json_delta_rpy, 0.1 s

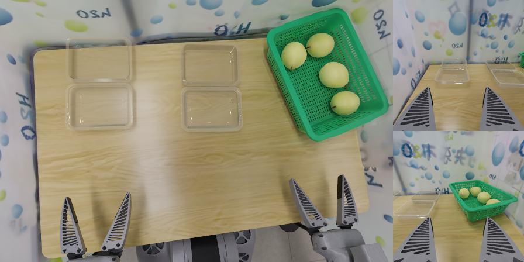R 336 -264 155, 92 -1 -39, -2 -100 -1, 119. L 339 256 157, 92 -1 -39, -1 -100 0, 119. Base. Camera 417 86 712, 11 -11 -99, -7 -99 10

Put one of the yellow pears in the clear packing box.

{"left": {"grip": 0.99}, "base": {"forward": 4.2, "left": 3.0, "turn_left": 0.0}}
